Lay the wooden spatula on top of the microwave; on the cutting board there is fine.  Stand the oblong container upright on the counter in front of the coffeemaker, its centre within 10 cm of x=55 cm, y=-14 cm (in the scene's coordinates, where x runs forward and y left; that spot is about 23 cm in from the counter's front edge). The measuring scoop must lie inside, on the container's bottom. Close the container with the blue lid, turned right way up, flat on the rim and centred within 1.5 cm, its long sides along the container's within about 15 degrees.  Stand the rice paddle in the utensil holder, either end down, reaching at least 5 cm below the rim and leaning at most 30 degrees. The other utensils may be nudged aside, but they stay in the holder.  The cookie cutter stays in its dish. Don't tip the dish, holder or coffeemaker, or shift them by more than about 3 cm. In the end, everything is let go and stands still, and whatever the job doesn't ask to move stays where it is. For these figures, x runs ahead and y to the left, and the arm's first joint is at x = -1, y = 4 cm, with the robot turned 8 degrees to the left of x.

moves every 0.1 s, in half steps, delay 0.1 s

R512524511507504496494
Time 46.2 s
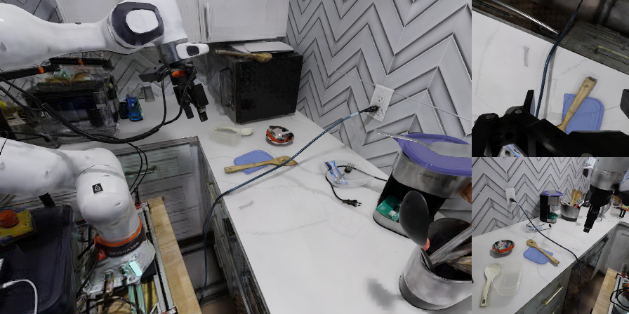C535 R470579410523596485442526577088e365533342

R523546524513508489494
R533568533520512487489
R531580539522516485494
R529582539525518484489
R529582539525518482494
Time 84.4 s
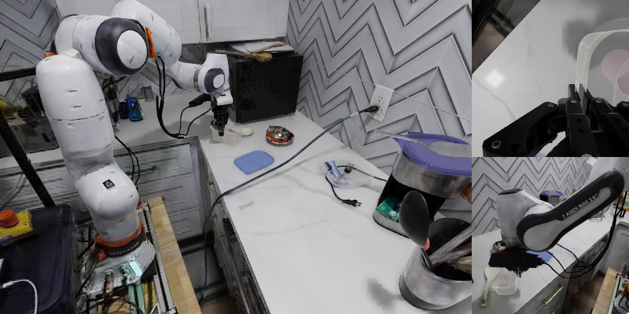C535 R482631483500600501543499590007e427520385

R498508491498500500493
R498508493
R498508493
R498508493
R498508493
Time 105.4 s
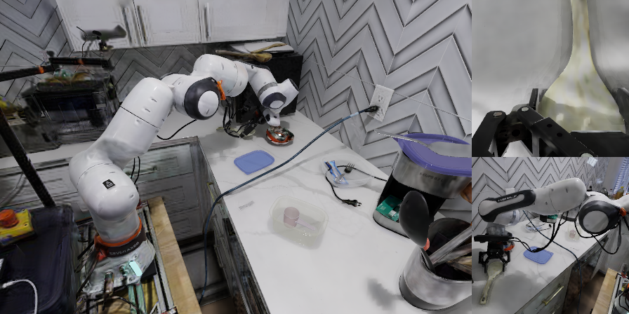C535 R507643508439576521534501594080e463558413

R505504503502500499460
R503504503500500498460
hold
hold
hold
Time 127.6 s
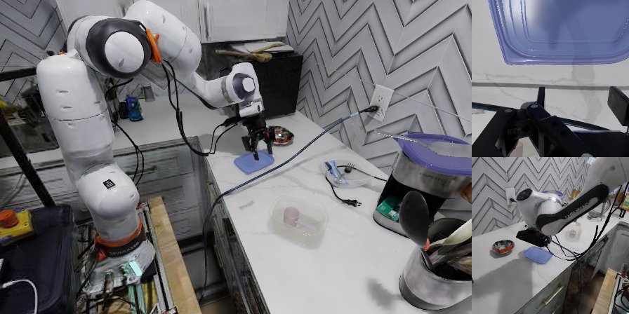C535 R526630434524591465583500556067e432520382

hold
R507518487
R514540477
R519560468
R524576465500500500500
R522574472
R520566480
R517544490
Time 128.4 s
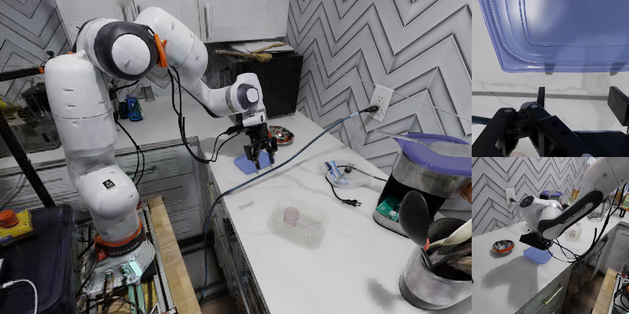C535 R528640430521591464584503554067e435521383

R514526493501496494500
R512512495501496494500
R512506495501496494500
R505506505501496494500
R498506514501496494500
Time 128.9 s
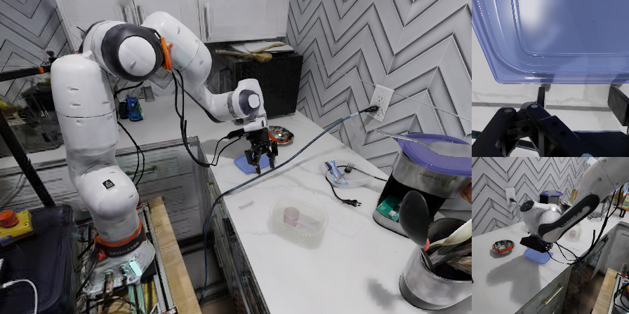C535 R529643430521591464584502554067e437522385

R489506536501482494500
R483506558501468496500
R475506572501456496500
R470506575500450498500
R465504574500446500500
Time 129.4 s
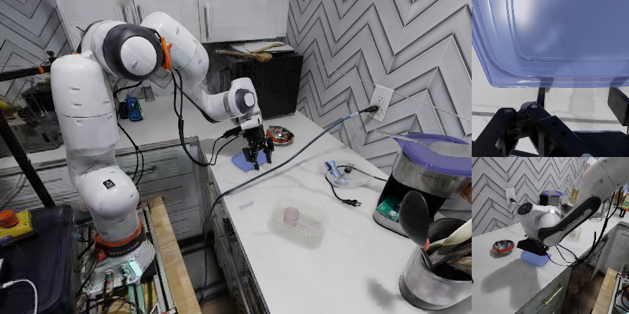C535 R526643440528591469575500566067e436522386

R462502569500444500500
R458500566498442500500
R454498560498442500500
R444496558500442500500
R439496554500444500500
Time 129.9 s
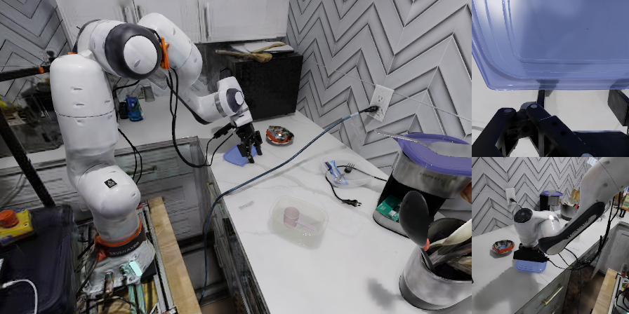C535 R519644454536591479551500586067e434522387

R432498549500442500500
R429496544498442500500
R424496538498442500500
R421496535498442500500
R421496527500446498500
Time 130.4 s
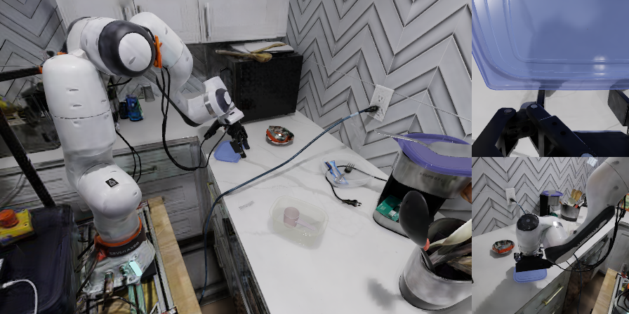C535 R508644465541591491521500598067e430521385

R427496518500452498500
R435496510498458500500
R454496503498468500500
R461496500498472500500
R465496499500474498500
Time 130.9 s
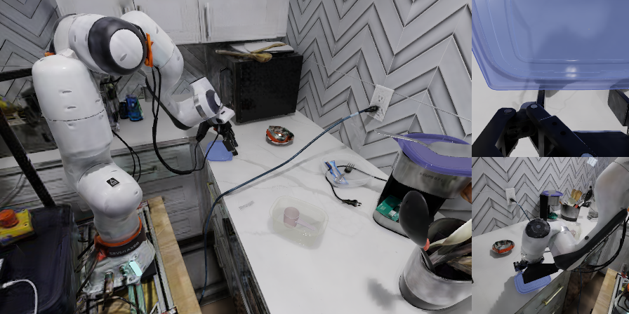C535 R498644469542591500500500600067e426519383

R467496500500476498500
R467496500500478498500
R468496498500478498500
R467496500500478498500
R468496498499478498500
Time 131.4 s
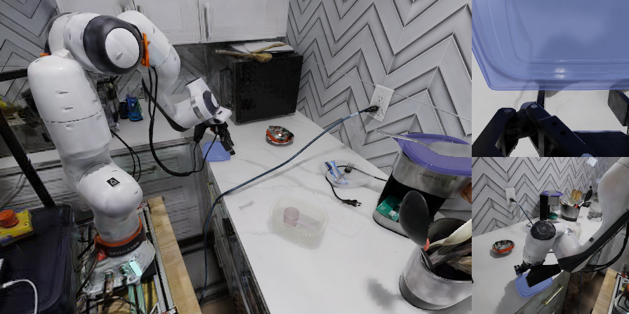C535 R495644470542591504491500600067e425519382

R472496497499482498500
R478496496500486498500
R483496494500490498500
R487496493500490498500
R487496493500490498500
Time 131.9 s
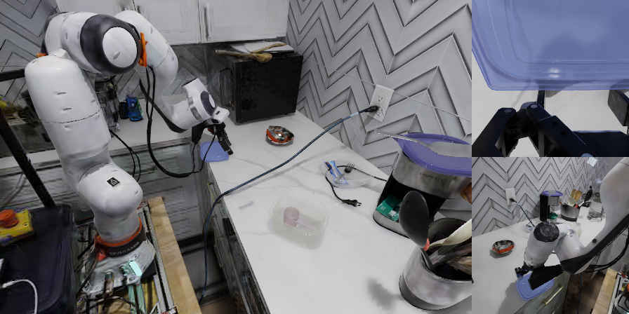C535 R493644470541591506487500599067e424518381

R489496493500490498500
R491496494500494500500
R493496494
R499496498
hold
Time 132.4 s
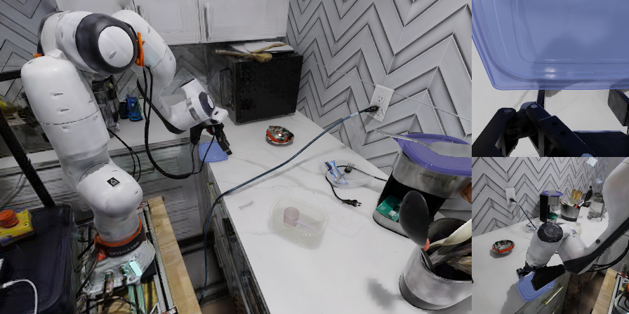C535 R491644470542591507483500599067e423518379

hold
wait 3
R508500502
R514498503
R512464503488492491500
R507432504478484482500
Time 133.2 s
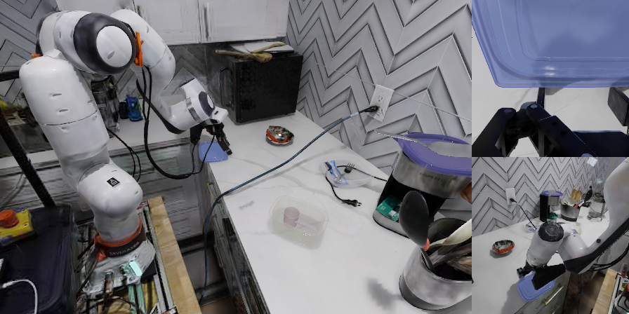C535 R492643469542590507482501598067e422517378

R492424500470478472493
R476430498465476466493
R462450494462474463489
R457466491462474463495
R457474491462474463490
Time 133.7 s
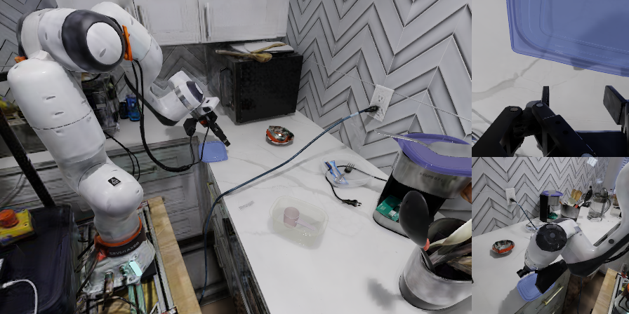C535 R487633469557582497468525592055e417517376

R457478489464476464495
R457478489464476462490
R457476489466476462495
R457478491466474462491
R456480493466474462500
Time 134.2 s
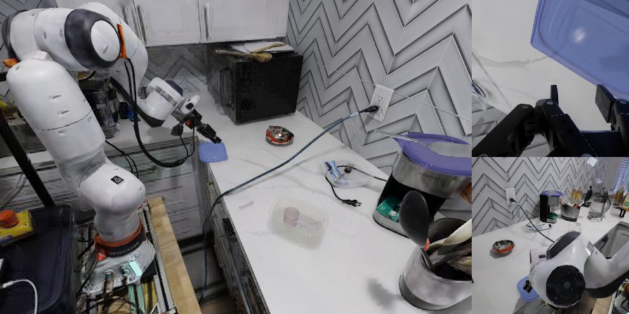C535 R478630467573567491462552576044e414517377

R456482493464474462493
R453488496464474462500
R453494498464472464495
R452500502464472464500
R453504505464472464500
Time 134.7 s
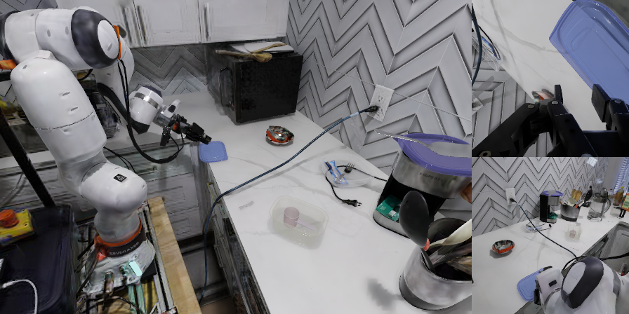C535 R468629464587548491464575556034e411517380

R453508507464472464500
R451512506464470464500
R449514507464470464500
R446516509464470464500
R446516509464470464500
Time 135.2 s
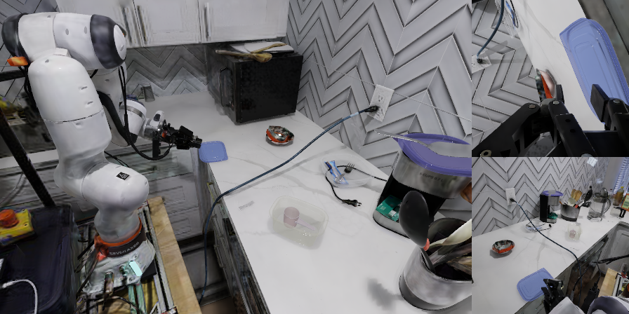C535 R459631462596527499474592530034e411520388

R451526512464470464500
R457534514465472466500
R469530515475478475500
R483534518482484481500
R493530521487488484500
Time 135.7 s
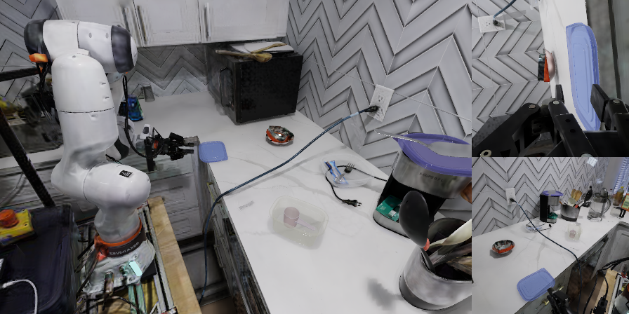C535 R452636461599512509488599508034e412524399

R497526520491488485500
R496524522493490488500
R496522522494492490500
R496520522496492491500
R496520522498492491500
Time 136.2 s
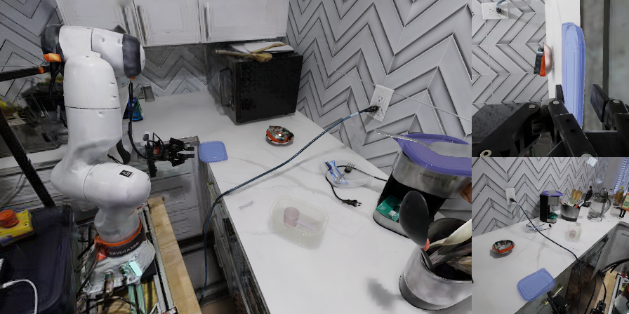C535 R453640461599507513492600500034e413528406

R496520524498492491500
R494514523500494492500
R494510523501494494500
R494504523503496495500
R495502521505496495500
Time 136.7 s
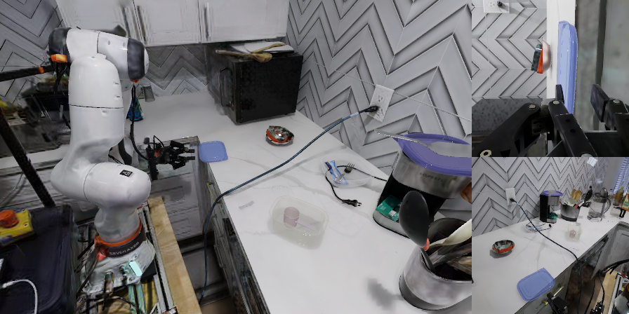C535 R453643461599506515495600497034e414530409

R495500521505496495500
R495500521505496495500
R496502517
R497504512
R499504506
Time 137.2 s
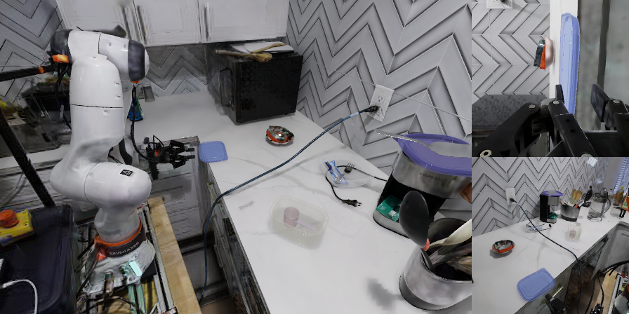C535 R452643463599503516497600498034e414531411

hold
hold
hold
hold
hold
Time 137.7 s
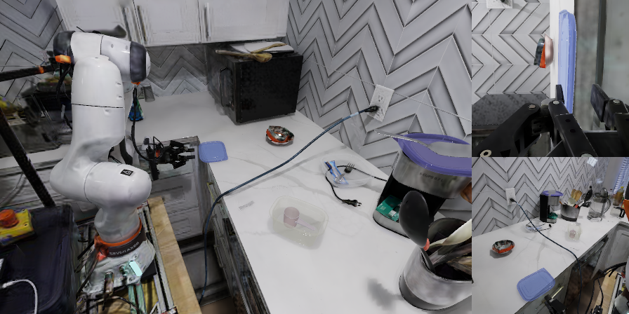C535 R452643464599503516497600500034e414532412

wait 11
R511498499
R520498501
R527500501
R525502500
R525506500
R522506502
R524508502
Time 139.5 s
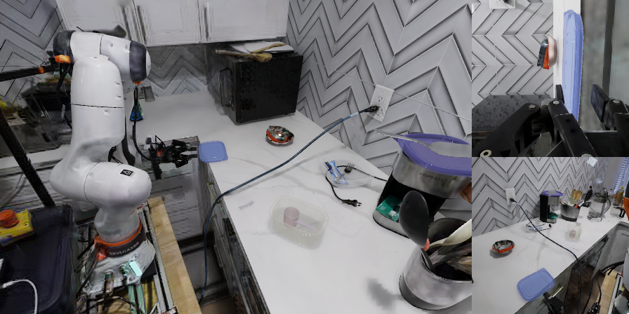C535 R455642464599501516499600500034e414531411

R526508503
R526510503
R520510501
R514510502497500505500
R508508500497500505500
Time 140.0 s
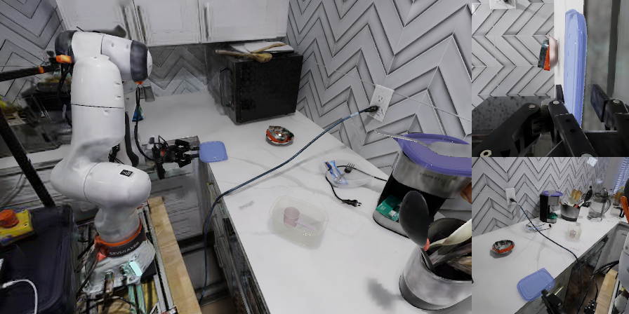C535 R458642465599501516499600501034e415531411

R506508500
R506508500497500505465
R506508500497500505465
R506506500497500503467
R504504501498500501477
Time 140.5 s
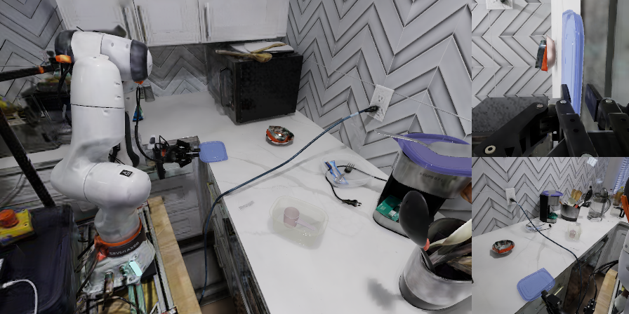C535 R459643465599503516497600500014e416531411

R502502500498500501486
R500500502498500500492
R498500501500500500493
R498500500500500500493
hold
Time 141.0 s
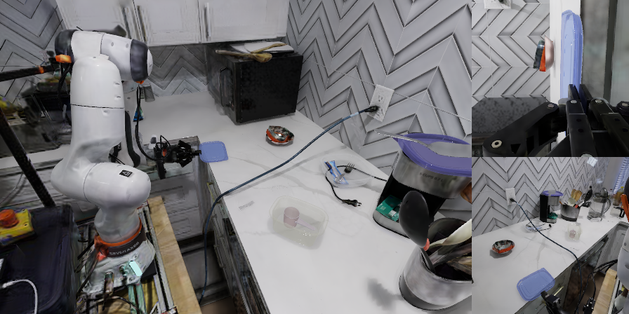C535 R459643465599504516496600499007e416529407

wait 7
R510464494504500507493
R519428488509500513493
R537408478516500525493
R550398465523500533493
R555400454527500538493
R558404445529500540493
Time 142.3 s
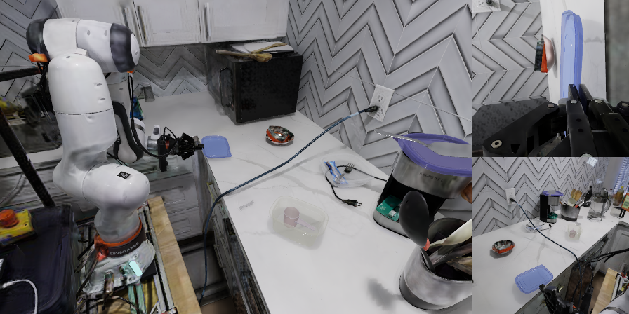C535 R465633464597517518481598509007e412521388

R557408440531500541493
R556412442531500541493
R554416442532502543493
R554422442532504543493
R555428440532508545493
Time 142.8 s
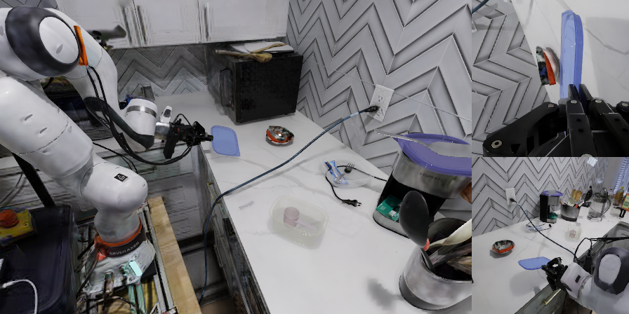C535 R476618456589539523456586526007e402517353

R555436438529510547493
R553442439529514549493
R553446439529514549493
R553450439529516549493
R553454439527518548493
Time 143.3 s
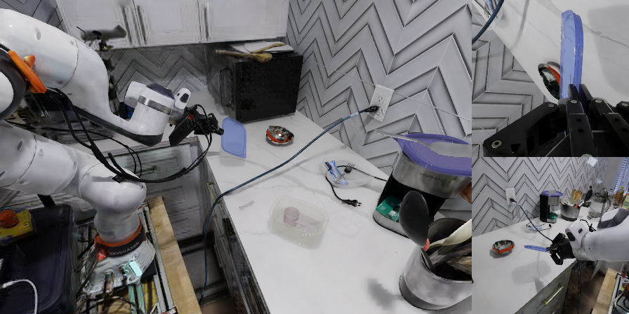C535 R488606446576559525436564543007e396524331

R551458437525520546493
R551460437525522546493
R551460439524522543493
R550462441522522543493
R551468439520524542493
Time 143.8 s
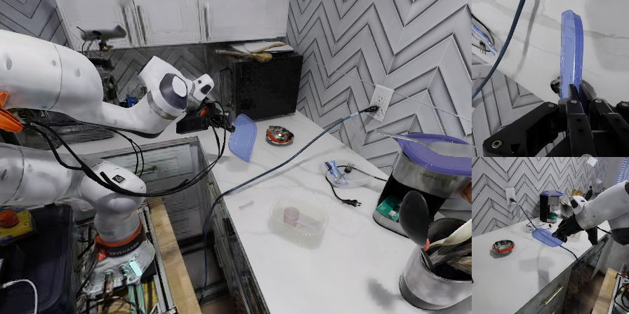C535 R498597433563573528430537561007e395530318

R549472436520526542493
R548476434519528540493
R547478429519530538493
R545482429520530536493
R546484427520532534493
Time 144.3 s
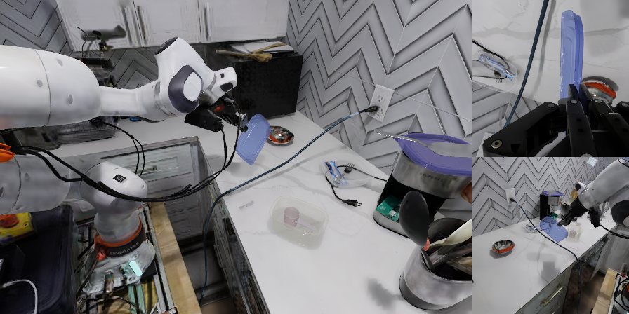C535 R508590419552580529437513576007e396536311

R547488423523532531493
R548492417526532529493e501518480
R547498413528534526493
R544502410531534524493
R539506411533536523493
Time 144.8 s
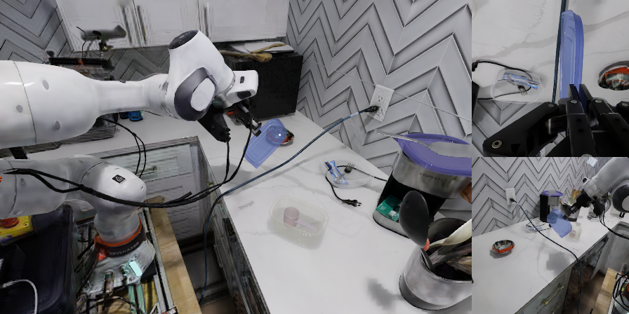C535 R517587404548581534452492587007e394540307

R539510413538536522493
R538514417545536520493
R537518421549534517493
R532524425552532515493
R526530430554530516493
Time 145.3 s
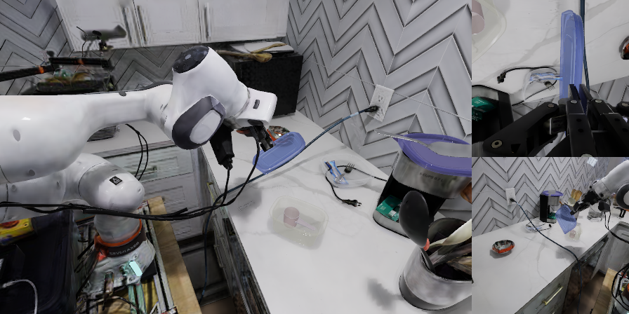C535 R526587387551574544471467590007e389548302

R521534435556526514493
R518536439558524515493
R516540444558518515493
R513542448559514513493
R512542452561512513493
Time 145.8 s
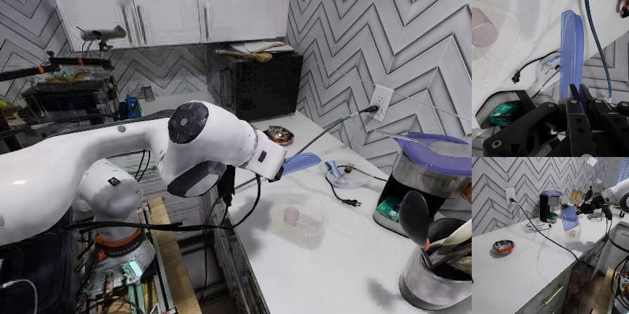C535 R531592373556559558486438577007e385560296

R512542454561510512493
R511544457561506513493
R510544459563504512493
R509546463562500514493
R512546462564498514493
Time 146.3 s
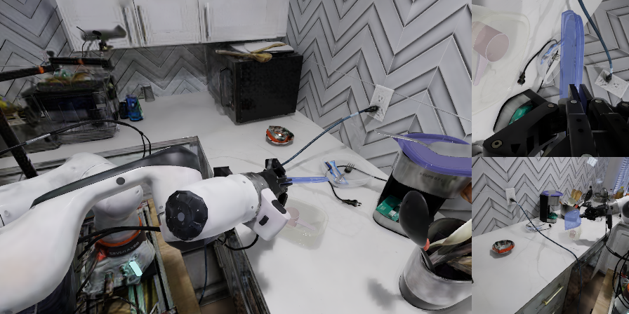C535 R533599361559539571495415552007e382577290

R510534478547494510493
R508534484545492511493e512574485
R507532487541490510493e516556487
R508538485538490512493
R507534489528490511493
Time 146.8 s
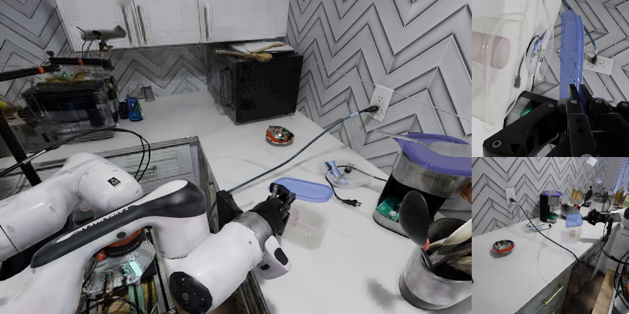C535 R534604355559521578498404527007e381592287

R506530493526490511493e518518492
R507526498524490510493e520508493
R507530496522490510493
R507532496520492509493
R507532496520492509493e521498491
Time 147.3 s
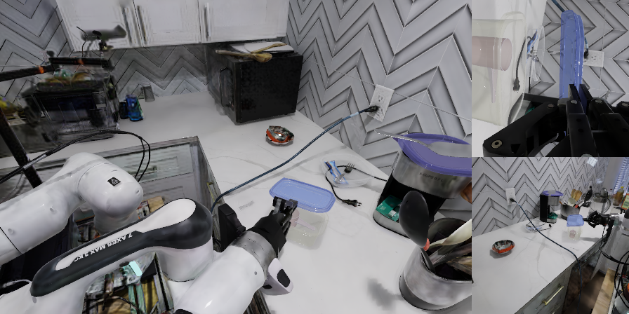C535 R535607352558512581500401516007e381596287

R505530497522490510493e521496491
R505528497518490509493
R506528501512490509493
R505526505508492508493
R504522509506492508493
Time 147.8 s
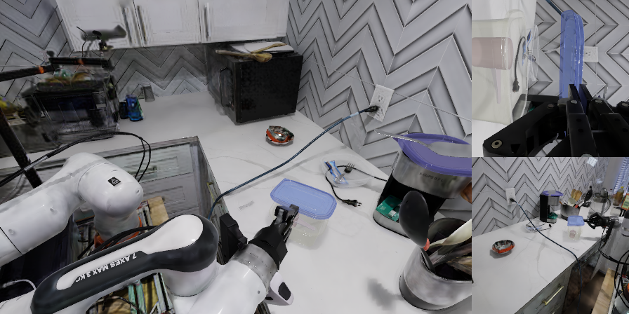C535 R535608350558506581500400507007e381597287

R502520509506492508493
R502520509506492508493
R502520509504492507493
R502518507502492507493
R503514503501494504493
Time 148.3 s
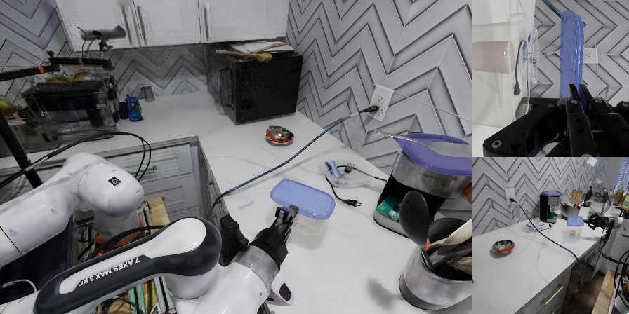C535 R536610351556505583502400505007e382597286

R502510500
R500506498
R496504499
R496504499
R496502499
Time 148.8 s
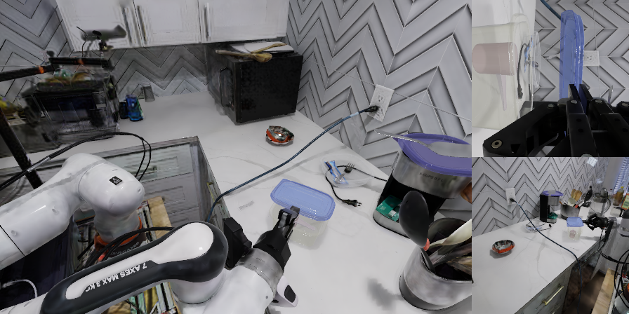C535 R536611351554505584503400505007e384596286

R496500499
R496498501
R496496501
R496496501
R496496501
R498496501
R498496501
R498496500
hold
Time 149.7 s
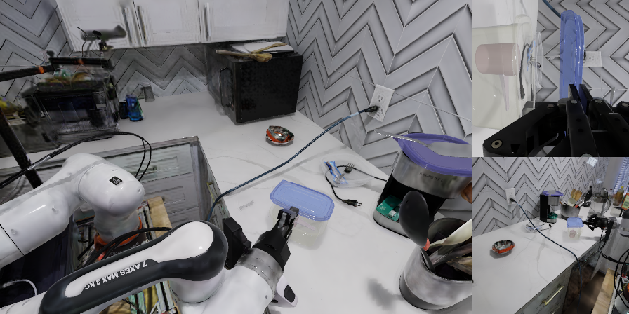C535 R536611351554506584503400505007e384596286

hold
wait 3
R502518500
R502532500
R502538500
R504542501e511486497
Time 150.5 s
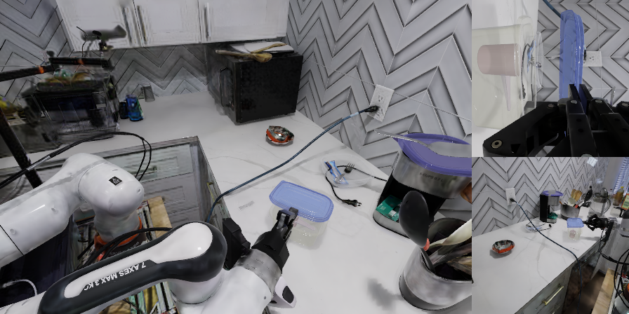C535 R535613351554506584504400505007e384595286

R504540501e514480495
R506538501
R508540502
R510538502
R510530502e522474493
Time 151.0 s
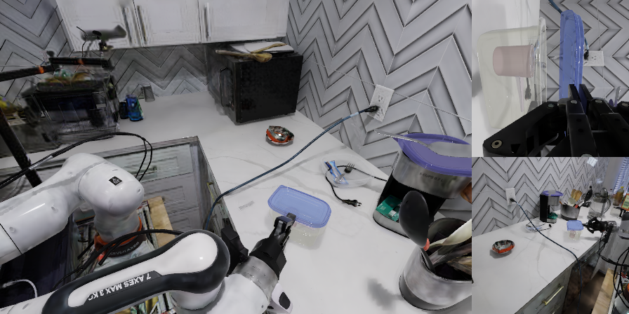C535 R535617351554505584503400504007e384594286

R512530503e524472494
R512532501
R512532501
R512528501
R513522499
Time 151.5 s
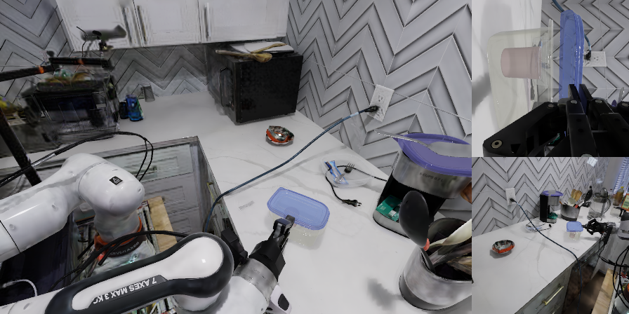C535 R535620352554505584503400504007e385592286

R513518499
R511514499
R508510500
R504504499
hold
